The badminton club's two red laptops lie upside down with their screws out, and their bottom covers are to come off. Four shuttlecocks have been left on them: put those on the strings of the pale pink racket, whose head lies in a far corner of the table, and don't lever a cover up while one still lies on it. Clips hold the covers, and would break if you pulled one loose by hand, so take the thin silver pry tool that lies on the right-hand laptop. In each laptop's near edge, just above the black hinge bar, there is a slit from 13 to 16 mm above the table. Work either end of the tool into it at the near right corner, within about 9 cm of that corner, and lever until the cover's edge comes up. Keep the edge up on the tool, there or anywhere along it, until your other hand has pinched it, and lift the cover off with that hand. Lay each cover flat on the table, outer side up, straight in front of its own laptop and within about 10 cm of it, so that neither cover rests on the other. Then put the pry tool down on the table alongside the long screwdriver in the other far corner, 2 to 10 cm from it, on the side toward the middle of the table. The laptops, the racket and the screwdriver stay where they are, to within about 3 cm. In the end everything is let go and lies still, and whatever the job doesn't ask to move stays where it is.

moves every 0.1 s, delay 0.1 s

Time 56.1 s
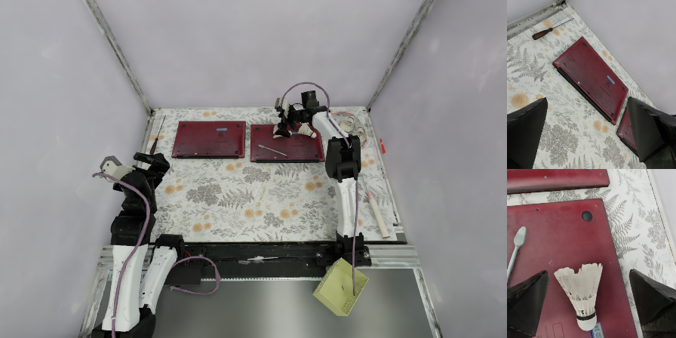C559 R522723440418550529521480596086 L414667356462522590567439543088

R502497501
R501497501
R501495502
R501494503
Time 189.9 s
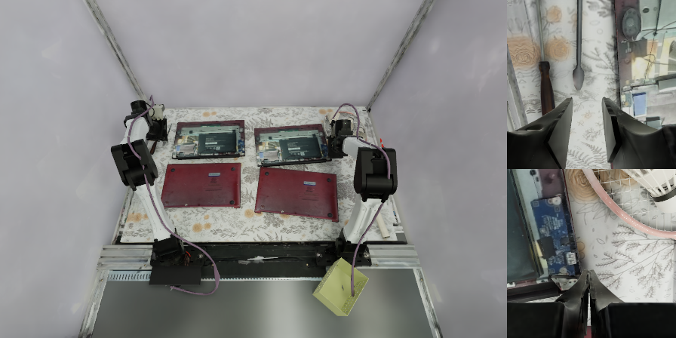C559 R587741410510585551600491495000 L389732430505585553600499493034

R475504495497495509500 L497468502505500502500
R475504494497495509500 L497476502504500502500
R475504495498495509500 L498490500
R475504495497495509500 L499504498
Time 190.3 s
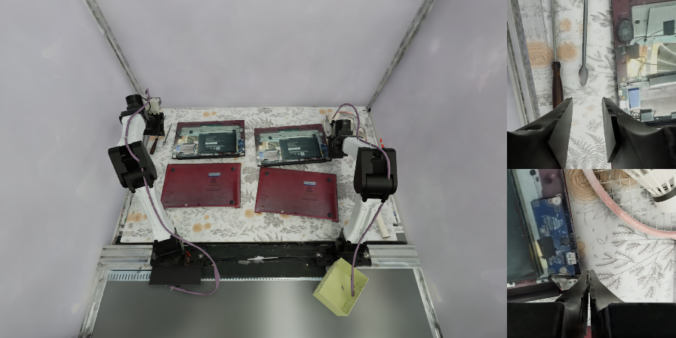C559 R587741410510585551600491495000 L388721432503581559600502493034

R475504494497495509500 L500512498
R475504495498495509500 L500511498
R475504495497495509500 L500511499
R475504494497495509500 L500510500
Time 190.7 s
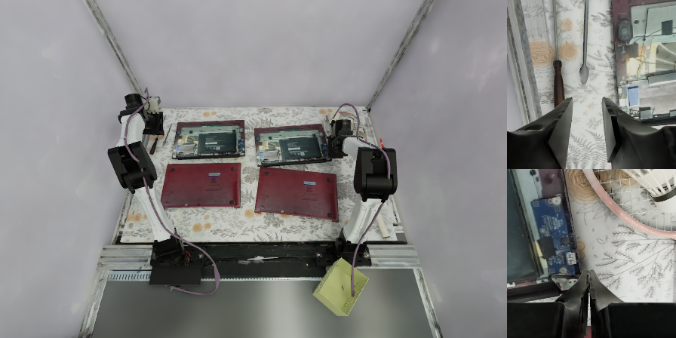C559 R587741410510585551600491495000 L388722431503582558600501493034

R475504494497495509500 L500510500
R475504494497495509500 L500510500
R475504495498495509500 L500510500
R475504495498495509500 L500509500
R475504494497495509500 L500506500
R475504495497495509500 L500502500
R475504495497495509500
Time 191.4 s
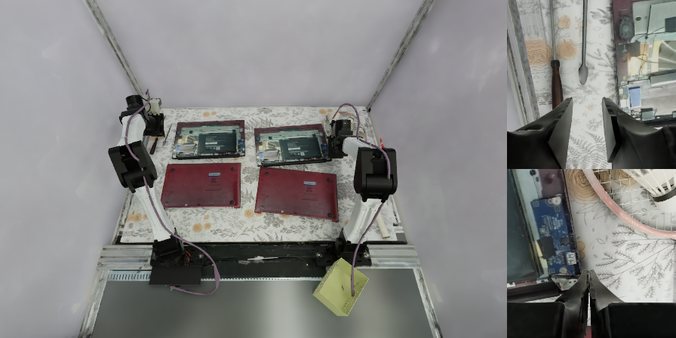C559 R587741410510585551600491495000 L388724431503583556600501493034

R500500500500500500500 L500500500
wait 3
R497501500500498504500 L502490490500500500540
R495501500500495507500 L503480480500500500540
R493501500499493512500 L505469471500500500540
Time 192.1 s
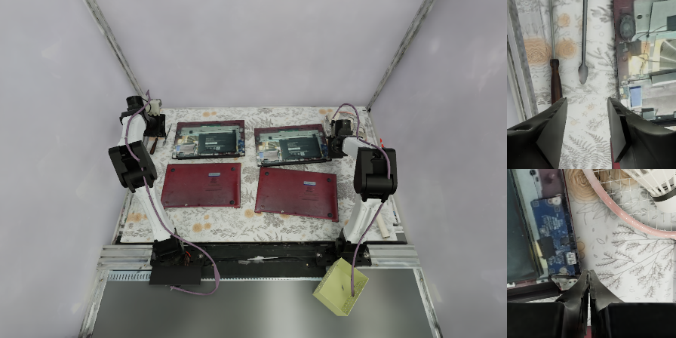C559 R587741410510585551599491495000 L389727429504584554600500493072

R491501500499490516500 L505451468503500501515
R488502500499488519500 L504440468505500501510
R486502500499486520500 L504440466505500501500
R485502500498485521500 L504459473
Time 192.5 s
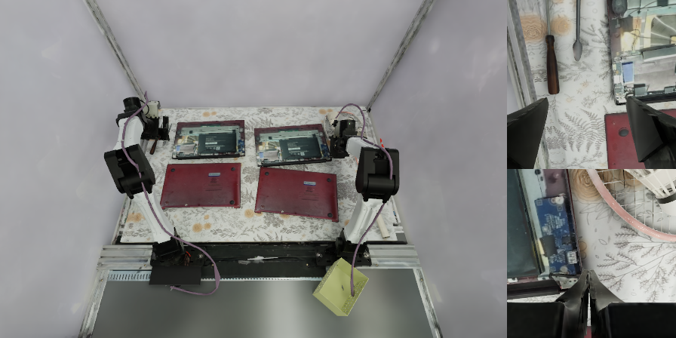C559 R586741410498585552600502500000 L390715421503583556600501493086

R483502501498484522500 L504477481
R482503501498484522500 L504491489
R480503501499483523500 L504496491
R477503501499485521500 L503496492
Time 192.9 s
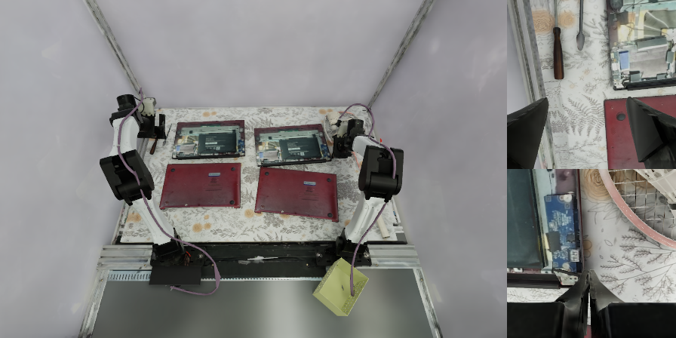C559 R586741410482585550598516507000 L390711418502582557600502494086

R474503500499486519500 L503495493
R471503500500488515500 L503494494
R467503499500490514500 L502493496
R463503499500491513500 L502492498
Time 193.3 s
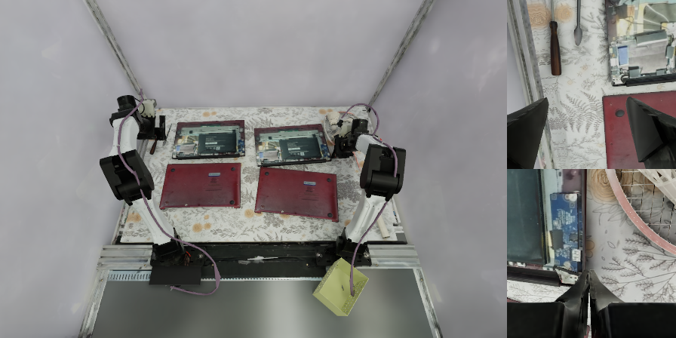C559 R586741410476584549597521511000 L390711416503584555600501493086

R459503498500491513500 L501492500
R455503498500491513500 L501494501
R452503497500491513500 L500498501
R451503497499491513500
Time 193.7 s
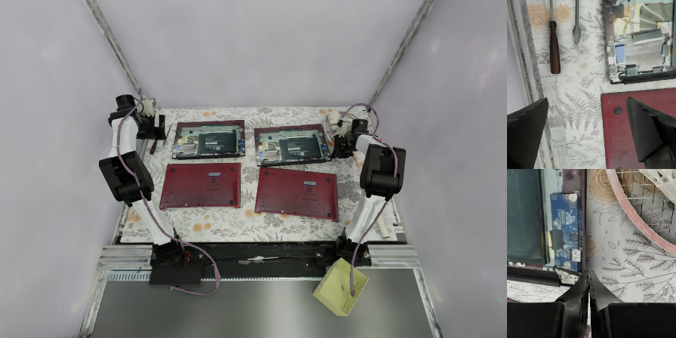C559 R585742410476584549597521511000 L391709416503583556600501493086

R453502496499491514500
R458502497499492514500
R465501497500492513500
R500500500500500500500 L500500500
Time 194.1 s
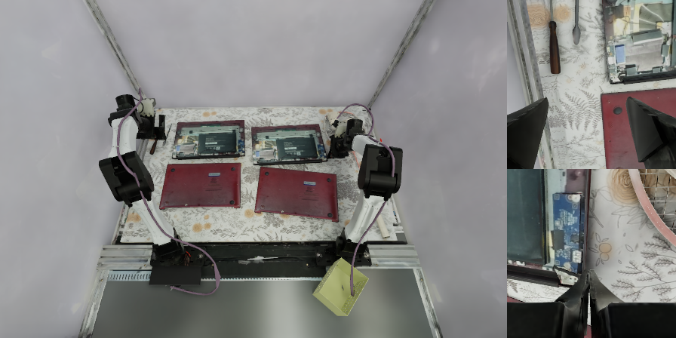C559 R581742410475584548597521512000 L391709416504583556600501493086

R500500500
hold
hold
hold
hold
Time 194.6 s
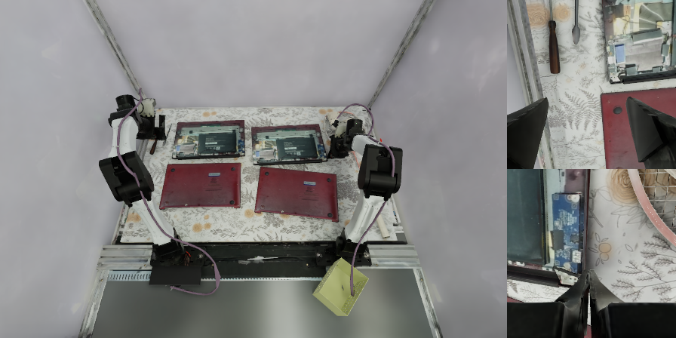C559 R581742410476584548597521512000 L391710415504583556600500493086

R504499499500500499500
R509498498499501497500
R514497490499502494500
R520496482498504491500
R525495471498505489500
R530494465498506487500
R534493464499507486500
R539492468501507484500
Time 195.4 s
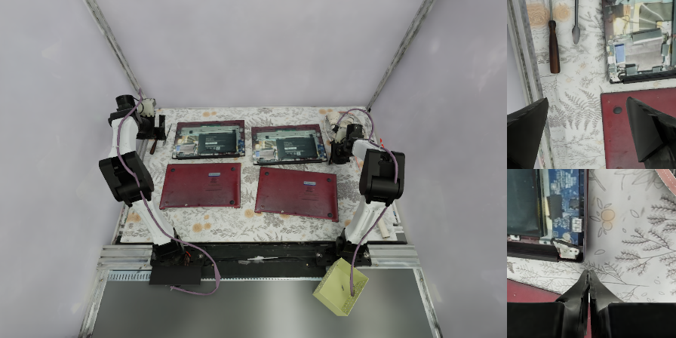C559 R582742398480588544598517509000 L391709415504583556600501493086

R540493472502507484500
R539495474503506485500
R535498480503505487500
R531499484504504488500
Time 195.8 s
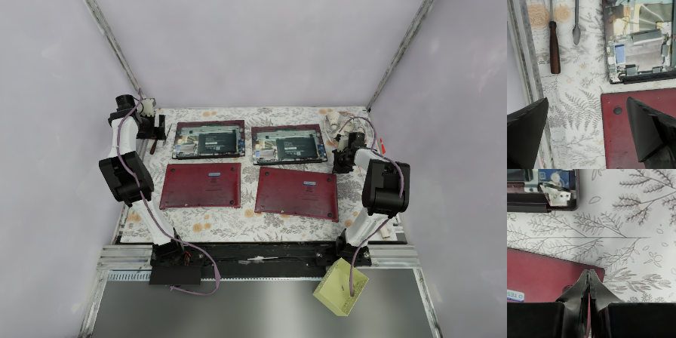C559 R584741386486590542599512506000 L391709415503583556600501493086

R528500495505503489500
R527502501505503490500
R527504504504503491500
R527505505503503491500
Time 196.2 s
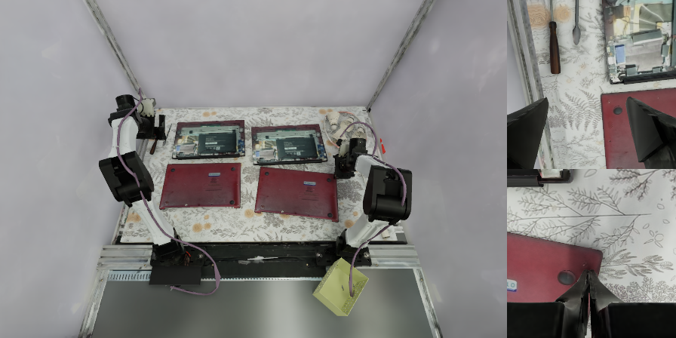C559 R584742384488589544599511506000 L391709415503583556600501493086

R526505505503503491500
R524505505503503491500
R521505505503503491500
R517505506502503491500
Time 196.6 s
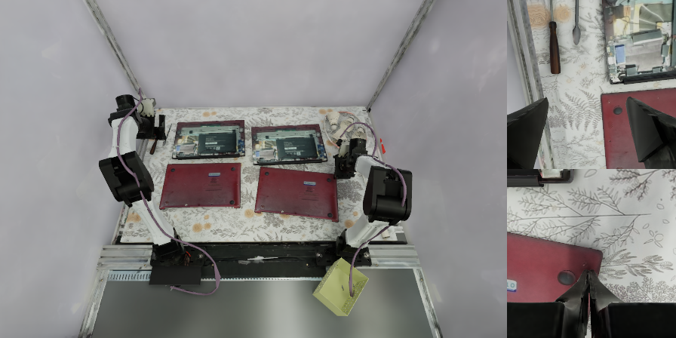C559 R584742384488589545599511506000 L391709416503583556600501493086

R515506507502503491500
R511506508502503491500
R507505510502503492500
R503506511502503494500
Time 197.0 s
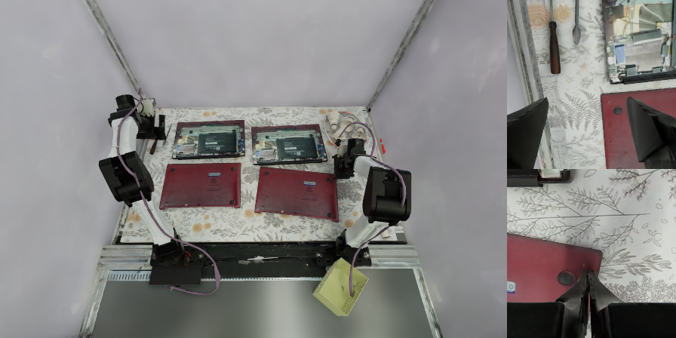C559 R584742384492589544600506505000 L391709416503583556600501493086

R499505513502503496500
R495505515503503498500
R490505516503503499500
R486505518503502501500
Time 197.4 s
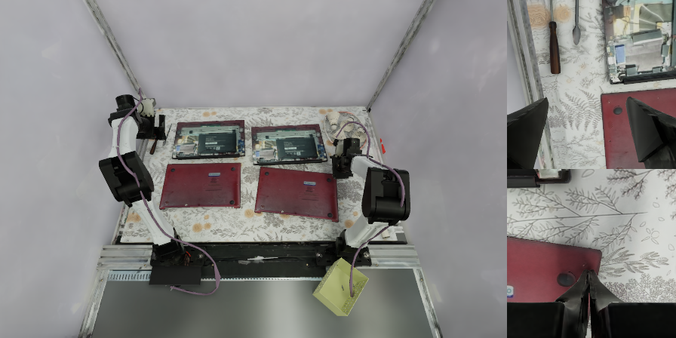C559 R584742384499590544600499503000 L391709416503583556600501493086

R483505519503501503500
R481505520504500505500
R486506518503500505500
R496506516503501503500
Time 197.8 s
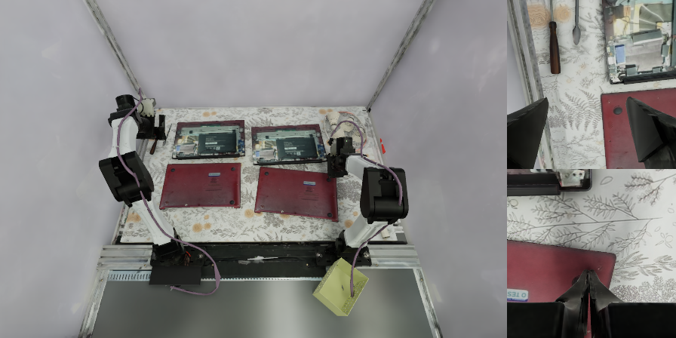C559 R579741385498589545600500504000 L391709416503583556600501493086

R505504514502501502500
R510503513
R514497512
R519490511
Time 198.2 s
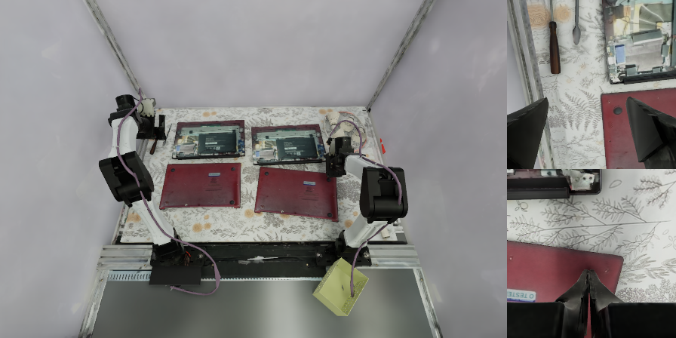C559 R578741386496589545600502504000 L391709416503583556600501493086

R523477509
R528464508502502498500
R536451506504502496540
R541443502505501495540
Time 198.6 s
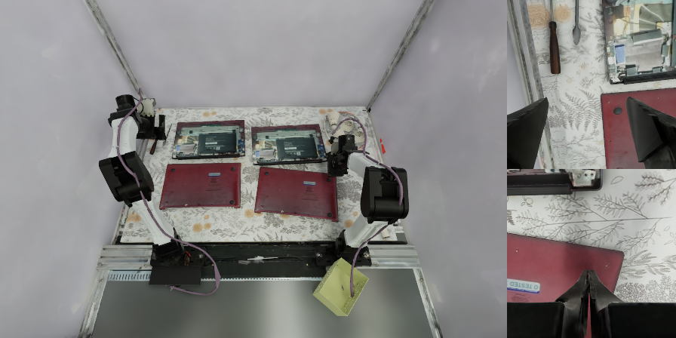C559 R578738385492590542600507504003 L391709416503583556600501493086

R547440497505500494540
R549442492503500494540
R547449489501499494540
R543454487500499494531
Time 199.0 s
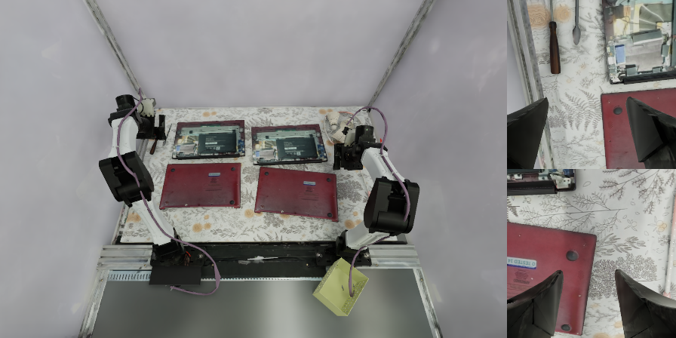C559 R588720384493588546600507502077 L391709416503583556600501493086

R533469491500498494510
R525481495500498494500
R520489499501499494500
R519490502502500494500
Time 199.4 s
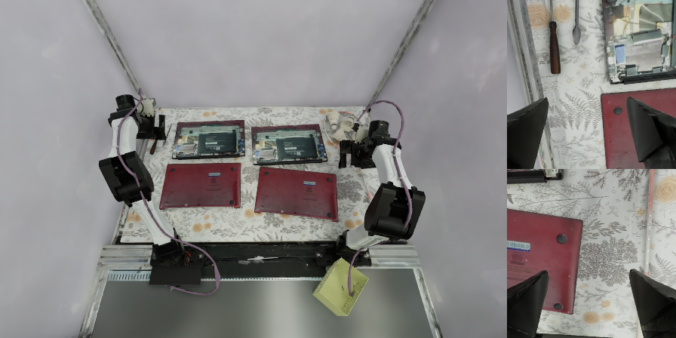C559 R592715380492590543600507503086 L391709415503583556600501493086

R520489506504500494500
R520489507504500494500
R519490508504501494500
R514493506503501495500
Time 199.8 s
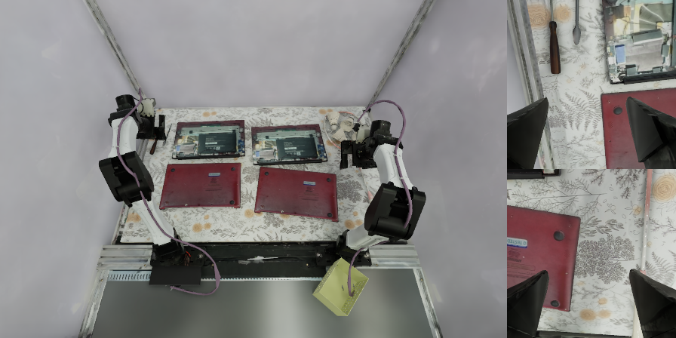C559 R595713381493589545600505504086 L391709415503583556600501493086

R509497503501501497500
R506500502
R504500502
R502500501
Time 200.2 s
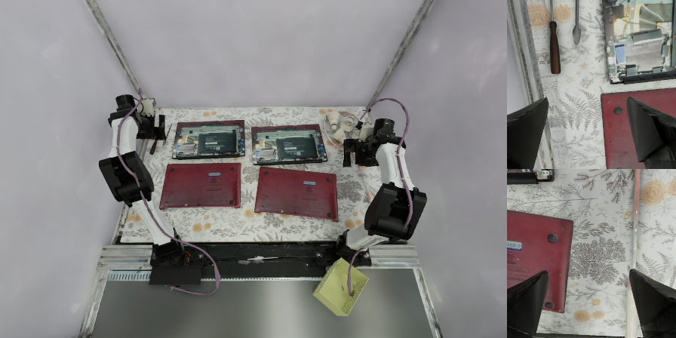C559 R596712381495589546600503504086 L391709415503583556600501493086

hold
hold
hold
hold
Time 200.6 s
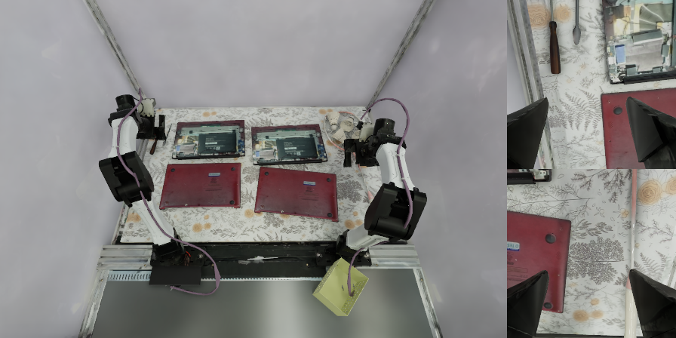C559 R597712381496589546600503504086 L391709415503583556600501493086

hold
hold
hold
hold
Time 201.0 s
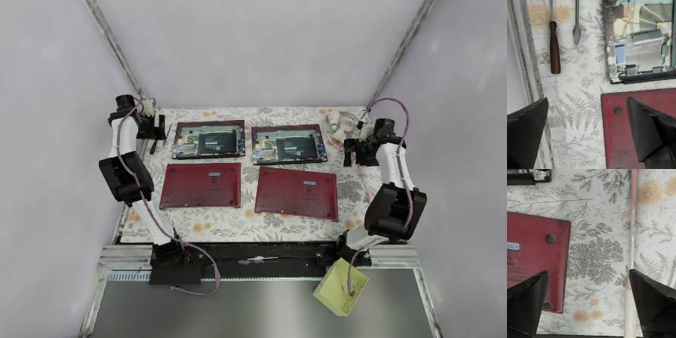C559 R597712381496589546600503504086 L391709415503583556600501493086

hold
hold
hold
hold
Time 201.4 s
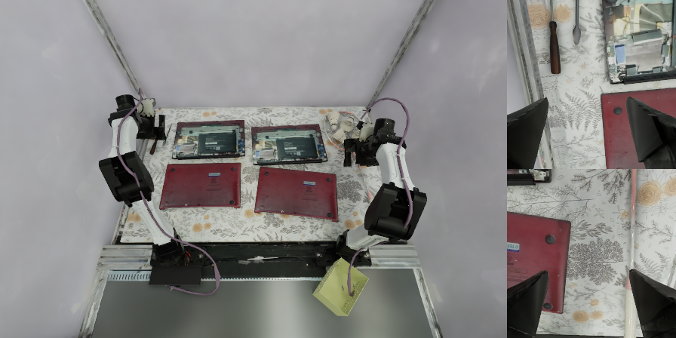C559 R597712381496589546600503504086 L391709415503583556600501493086

hold
hold
hold
hold
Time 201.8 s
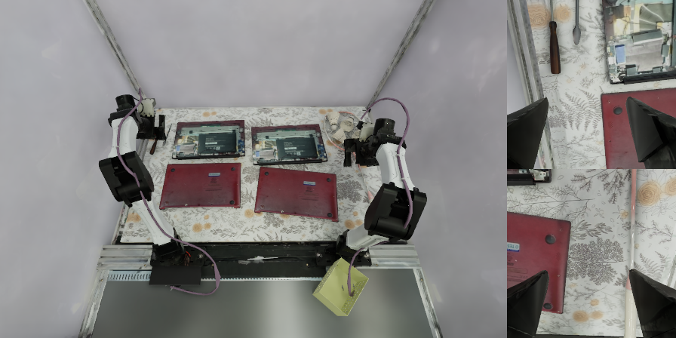C559 R597712381496589546600503504086 L391709415503583556600501493086

done
